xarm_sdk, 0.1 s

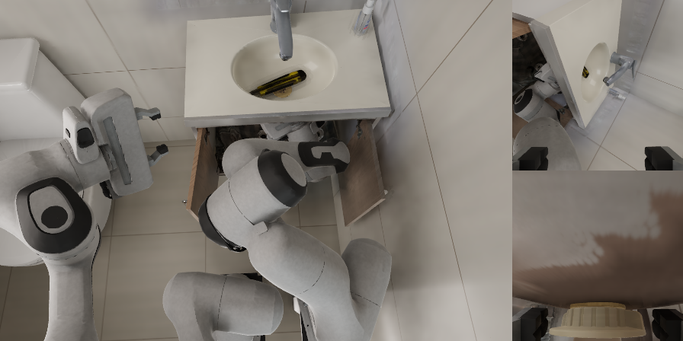R 568 -34 348, 76 40 51, 46 -89 1, 74. L 311 238 640, 51 -79 -34, 52 -3 85, 66. Camera 29 56 1199, 33 0 -94, -5 -100 -2
right.set_servo_cartesian([568.4, -34.0, 347.6, 0.9, -59.2, -153.6])
right.set_gripper_position(806)
left.set_servo_cartesian([311.0, 238.4, 639.9, 111.8, 23.3, 41.8])
left.set_gripper_position(723)

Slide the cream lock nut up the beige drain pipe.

right.set_servo_cartesian([566.2, -33.2, 346.5, 0.2, -62.9, -150.1])
right.set_gripper_position(829)
left.set_servo_cartesian([310.9, 238.5, 640.0, 111.8, 23.3, 41.7])
left.set_gripper_position(755)
